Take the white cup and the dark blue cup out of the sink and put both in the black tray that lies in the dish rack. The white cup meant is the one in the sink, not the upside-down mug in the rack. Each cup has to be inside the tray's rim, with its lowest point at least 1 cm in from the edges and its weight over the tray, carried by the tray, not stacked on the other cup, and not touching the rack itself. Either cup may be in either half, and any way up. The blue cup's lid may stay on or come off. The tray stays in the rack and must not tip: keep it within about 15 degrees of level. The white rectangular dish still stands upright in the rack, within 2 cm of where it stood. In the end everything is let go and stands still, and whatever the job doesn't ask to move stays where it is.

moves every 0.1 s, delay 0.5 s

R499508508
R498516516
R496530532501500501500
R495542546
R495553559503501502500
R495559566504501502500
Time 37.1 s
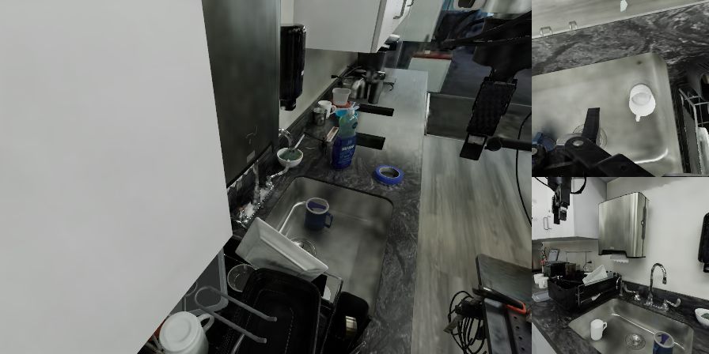C535 R576552337504600496437499423088e680487286

R495562569505501503500
R495562569506501503500
R494562568506501504500
R494561568507501504500
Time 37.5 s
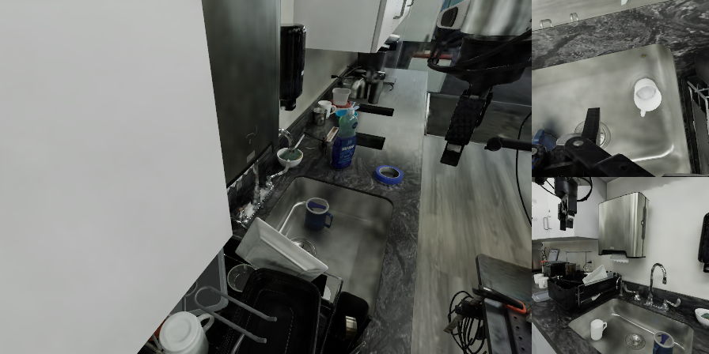C535 R574559345502600496436498424088e677487288

R494561568507501504500
R494561568507501504500
R493561568506501504500
R493562568506501504500
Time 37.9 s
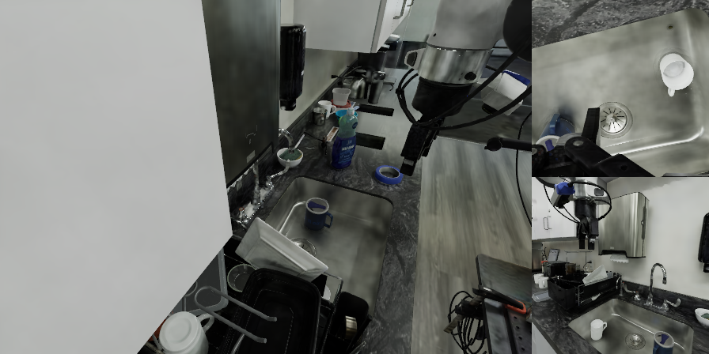C535 R572578364498600500433499426088e668486295

R490563568505501504500
R487563568505501505500
R484565567505501505500
R483567567505502505500
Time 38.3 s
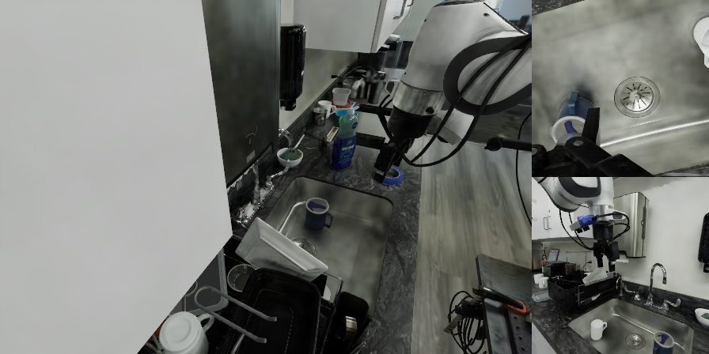C535 R570596383493599507431500428088e657487304

R483571564505502506500
R481573562504502506500
R480576557504501505500
R478577553503500505500
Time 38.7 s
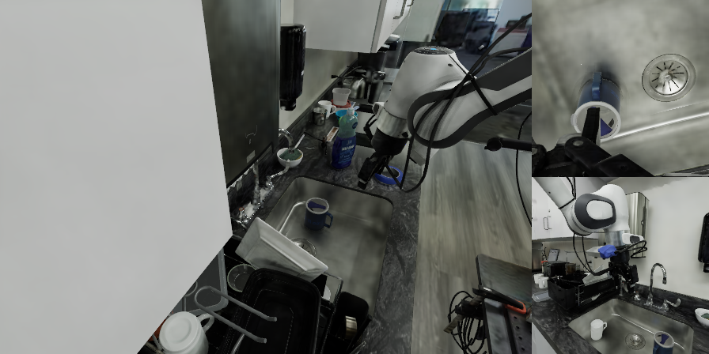C535 R569615401489598513429501429088e644493316

R478572545502500504500
R478566538501500503500
R480553530501499503500
R481541523501499503500
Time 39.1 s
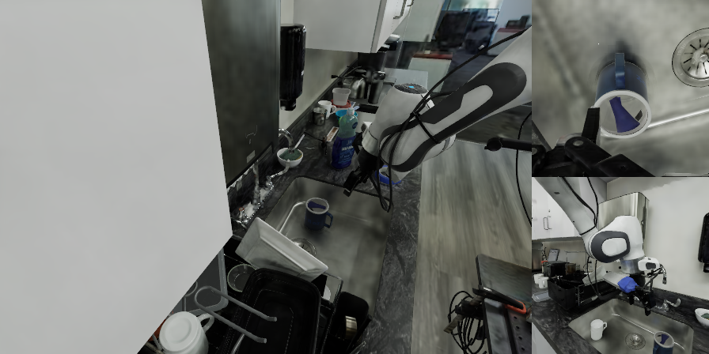C535 R567636418485597519427502432088e631504330

R484524517501499503500
R488510513
R491501510
R493497508
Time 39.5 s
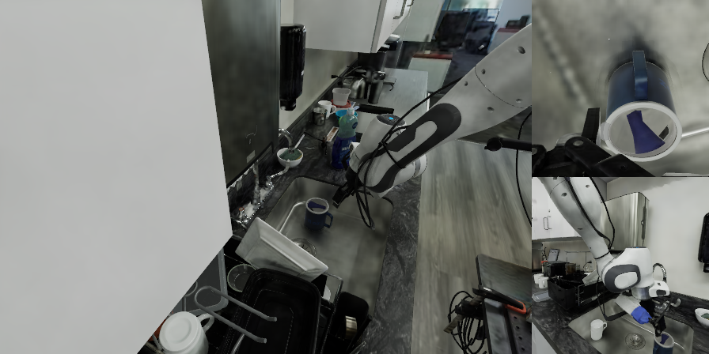C535 R564657428484597520426502432088e623520343

R495496506
R496498505
R497499504
R498500502
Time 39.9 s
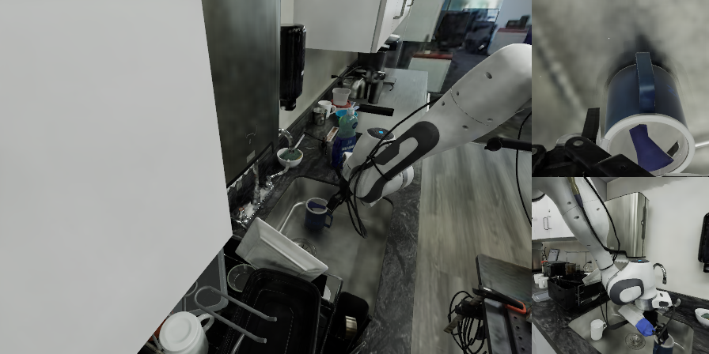C535 R561666431483596521427502432088e620528348

hold
hold
hold
hold
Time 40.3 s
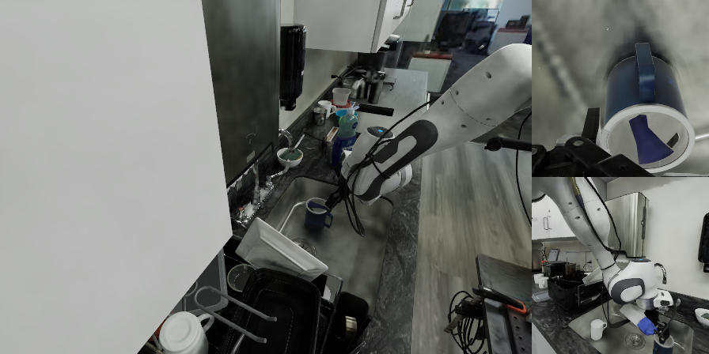C535 R560665432482596521427501432088e620529348

hold
hold
R502509502500499500485
R503518504500497500485
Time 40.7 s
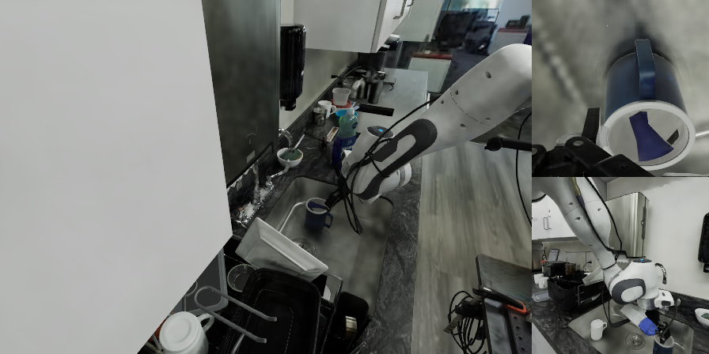C535 R559666433481596521427500432088e620529349

R503528506500495501463
R502535509500494501472
R499537510501495501469
R496536511501496501476
R494525508502497501485
